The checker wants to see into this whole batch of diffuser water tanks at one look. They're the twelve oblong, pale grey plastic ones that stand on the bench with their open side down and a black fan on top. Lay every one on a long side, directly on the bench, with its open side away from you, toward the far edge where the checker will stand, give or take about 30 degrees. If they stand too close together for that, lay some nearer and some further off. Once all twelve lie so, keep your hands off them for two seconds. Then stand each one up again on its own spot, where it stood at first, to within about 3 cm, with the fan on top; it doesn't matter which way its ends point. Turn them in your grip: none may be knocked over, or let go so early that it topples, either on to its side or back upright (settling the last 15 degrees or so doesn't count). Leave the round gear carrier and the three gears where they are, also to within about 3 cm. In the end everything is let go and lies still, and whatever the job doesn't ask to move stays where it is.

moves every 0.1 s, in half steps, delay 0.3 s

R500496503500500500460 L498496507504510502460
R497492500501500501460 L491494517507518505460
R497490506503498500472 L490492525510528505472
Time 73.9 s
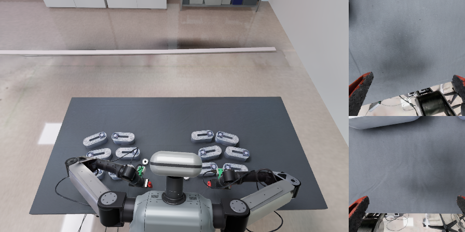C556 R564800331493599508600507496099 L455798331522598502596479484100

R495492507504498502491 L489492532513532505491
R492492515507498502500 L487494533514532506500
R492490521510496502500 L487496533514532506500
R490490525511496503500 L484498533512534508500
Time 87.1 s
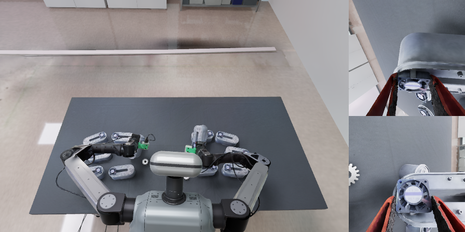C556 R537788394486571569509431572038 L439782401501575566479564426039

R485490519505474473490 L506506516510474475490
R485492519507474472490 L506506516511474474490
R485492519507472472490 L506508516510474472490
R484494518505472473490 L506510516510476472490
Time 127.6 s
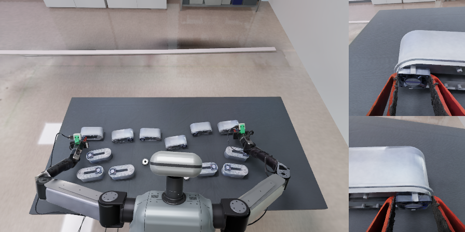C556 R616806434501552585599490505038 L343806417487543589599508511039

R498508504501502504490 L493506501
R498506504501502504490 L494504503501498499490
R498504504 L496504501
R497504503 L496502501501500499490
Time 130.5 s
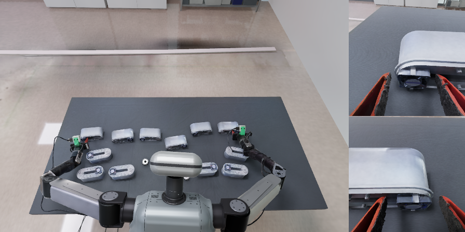C556 R617812435500550587600499501057 L341812418487540591599500514057

R502486487 L502486487
R503472473 L503472473
R501470469 L504468475
R520470471499506499500 L492466480
R520476474499506499500 L502472482
R512480475 L511476482499498499500
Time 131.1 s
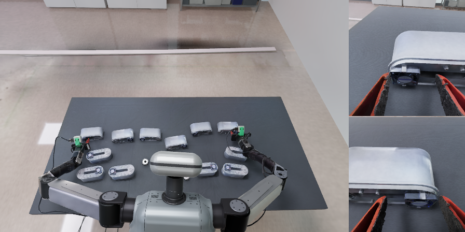C556 R614810432498550586600500503057 L343810416489540591599499513057

R511484474499504499500 L512478481
R511486471497506497500 L508478479500496500500
R510486469 L508480479
R510486472499504499500 L509486481499498499500
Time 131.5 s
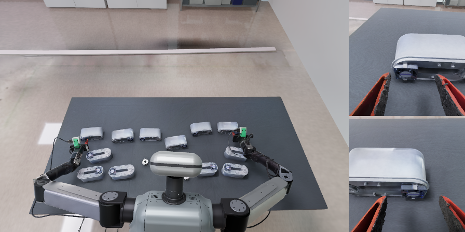C556 R616807428500551586600500500057 L345806412488542590599500514057

R514488471 L509488481
R511490468497506500500 L509488478497498500500
R511492471 L508490479
R510492469497504500500 L509490478
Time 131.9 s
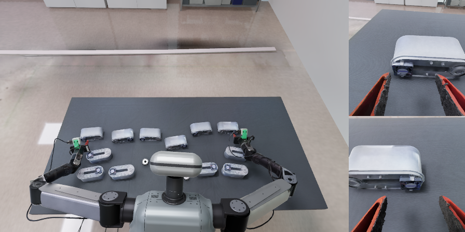C556 R616804423502552585600499498057 L347803408487542590599500515057

R510494466496504498500 L511490476497498500500
R510496466496504498500 L509492478
R510496466496504498500 L509494478
R510496466496504498500 L511494476497498500500
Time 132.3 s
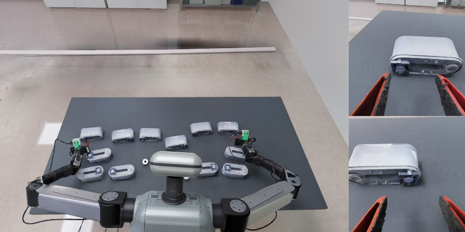C556 R616802418504553585600499495057 L349800405486542590599500515057

R509496468 L511496476
R510496466497504500500 L511494476497498500500
R510496464497506500500 L510496475
R510496466497506497500 L512498478
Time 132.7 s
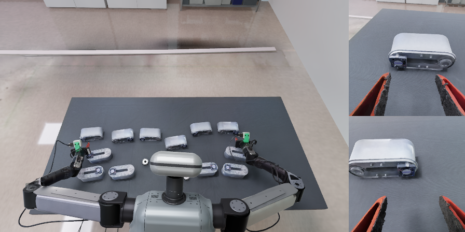C556 R617801413506554584600499494057 L351799401485544589599500516057

R509498468497504497500 L511498476497498500500
R507498466496504498500 L512498475494498500500
R509498468 L511498476
R509496468497504500500 L511496476
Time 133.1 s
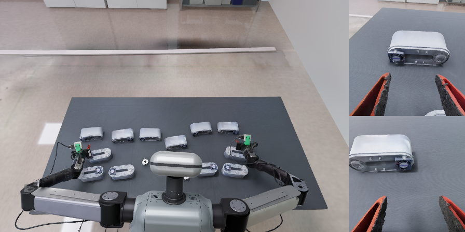C556 R617800408508556583600498491057 L354798398485544588599501517057

R509496465497506500500 L511498474497498500500
R507496466496504498500 L511500476
R509498465496504498500 L511500476
R509498465496506498500 L512500475497498500500
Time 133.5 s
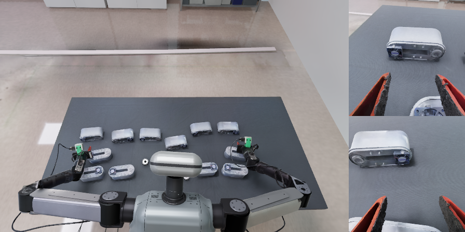C556 R617799403510557582599498489057 L356798394484546587598501517057

R509498468 L514500477
R507498469 L511500479497498500500
R508498471497504500500 L508502479
R508500471 L508502479496498501500
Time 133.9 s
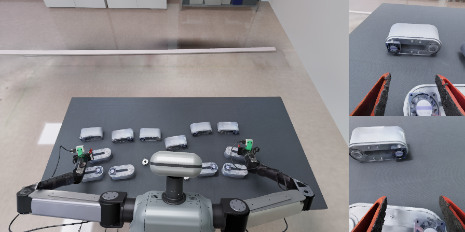C556 R618798398513558580599497487057 L359797390484547587598501518057

R507498475 L509502481
R505500476497504497500 L509500483
R507498478 L508500485
R504500480 L506500486
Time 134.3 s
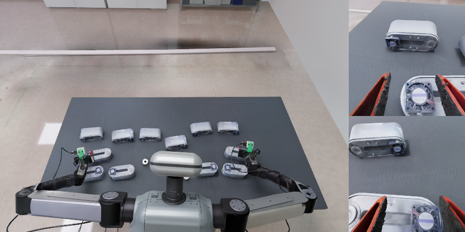C556 R618798393513559580599498485057 L361797387482548586598502519057

R505500482497502500500 L505500487
R507500480 L505502487497498500500
R504498483 L506500489
R505500485 L505500490
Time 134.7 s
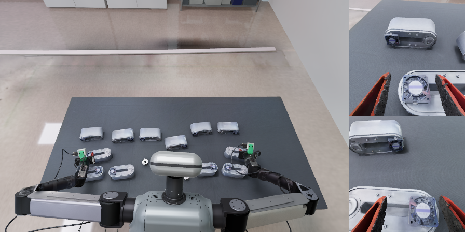C556 R618798391515559579599496484057 L362798384482549585598502519057

R505500487 L503500492
R505500487499504499500 L502502490
R505500487 L503502492
R502500487 L505500490
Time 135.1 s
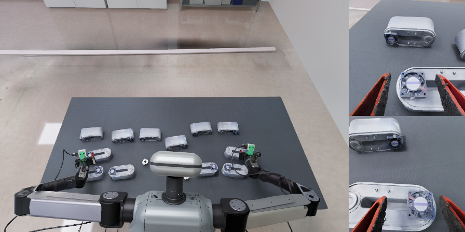C556 R619798388515560578599497483057 L363797383482549585598502520057

R503500486 L505500490
R503500486 L503500492
R503500486 L503500492
R503498486497502500500 L503498492
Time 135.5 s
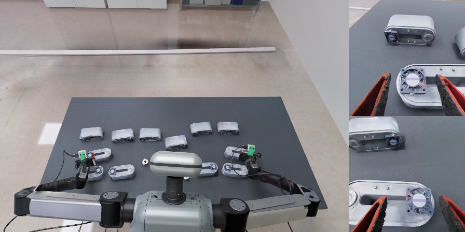C556 R619798387517560578598496482057 L364798382481550585598502520057

R505498487 L503500492497500500500
R505498487 L503500492
R505498490 L505498493
R505498490 L503500494
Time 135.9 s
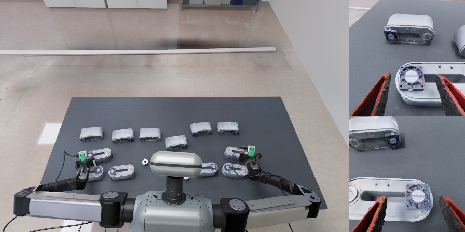C556 R619797385517561578598496482057 L364798381482550585598503520057

R505500493 L500500494
R503500494 L499500496
R503500494 L499500496
R503502494
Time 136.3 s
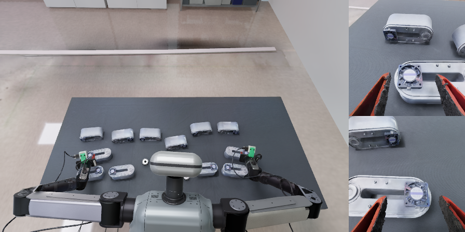C556 R619797385517561577598496481057 L365797380482550585598502520057

R502500496
hold
hold
hold
hold
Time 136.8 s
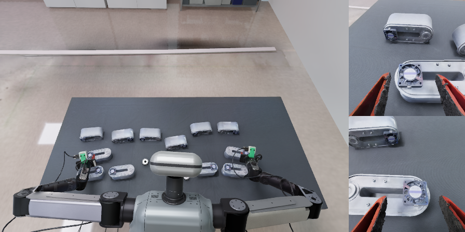C556 R619797384517561577598496481057 L365797380482550584598502520057

R503506503 L497506503
R505512506500502500500 L497512506
R505514506 L497514508500498500500
R504514507 L495512507
R501514507500502500500 L501512507
R500514506 L500512506
R497514506 L500512506
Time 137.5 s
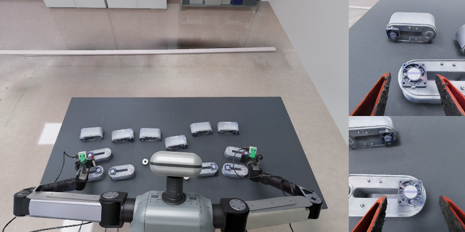C556 R621798384519561577598495479057 L364798380480550584598503521057

R500514506 L500512506
R500512506 L498510504
R498512504 L500508506
R496510504 L501506504
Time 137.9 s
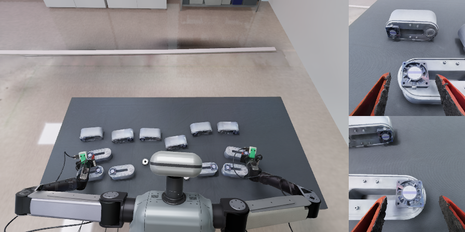C556 R622800385520561577598495479057 L363800380480551584598504521057

R496510504 L503506503501498499500
R496510504 L503508503
R496510504 L501510504
R496512504 L501508504
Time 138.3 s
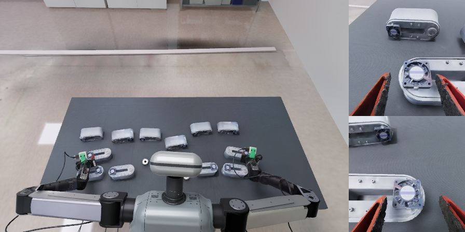C556 R623802385520561577597495478057 L363802381479551584598504522057

R497512503 L501508504
R497512503 L501508504
R497512503 L501510504
R496510504 L503508503
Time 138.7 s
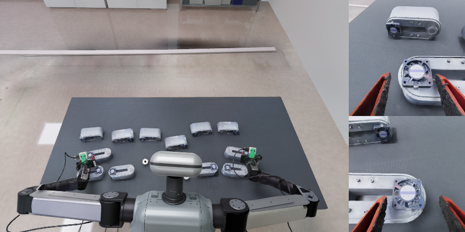C556 R623803385520561577597495478057 L363803381479551584597503522057

R496508504 L503506503
R496506504 L500502503
R497504503
R496502504
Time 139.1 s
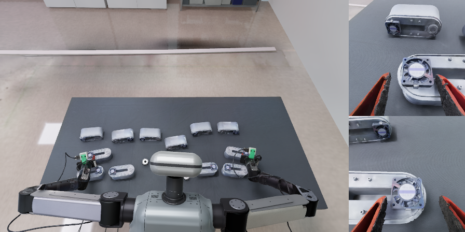C556 R623804385520561577597495478057 L363804381479551584597503522057

R497502503
R497502503
hold
hold
R500500500500502500460 L500502500500500500460
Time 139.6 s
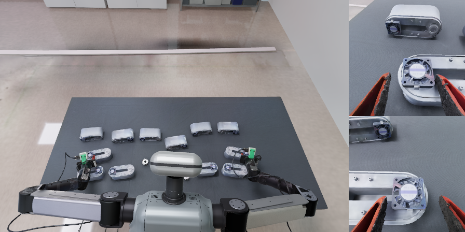C556 R623805385520561577598495478057 L363804381479550584597503522057

R500500500500502500460 L500502500500500500460
R497500500500500500460 L501500499499500499460
R500498500500500500463 L500500500500500500462
R500500500500500500463 L500498500500500500462
R500500500500500500463 L500500500500500500462
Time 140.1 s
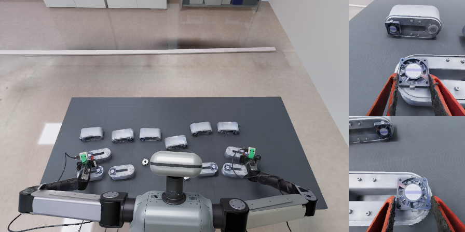C556 R622805386520561577598496479038 L363804381479550584597503522039

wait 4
R500480500497502503490 L496486498493492495490
R503460500497504506490 L492474500488484490490
R507458502495512513490 L489472499484476482490
R518456508495516515490 L484468501485470481490
R519466509493520520490 L486468505488470481490
